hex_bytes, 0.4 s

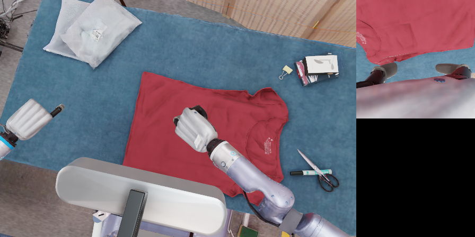R 56 812 167, 16 94 31, -89 0 46, 64, tips -10 89 134, -19 145 143, -22 84 85, -39 81 76, -54 84 60. L -414 909 203, 7 98 18, 74 -17 65, 99, tips 9 76 142, 17 166 139, 25 83 89, 39 87 72, 55 87 60. Camera 1093, 0 98 22, 100 0 0

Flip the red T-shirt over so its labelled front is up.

done
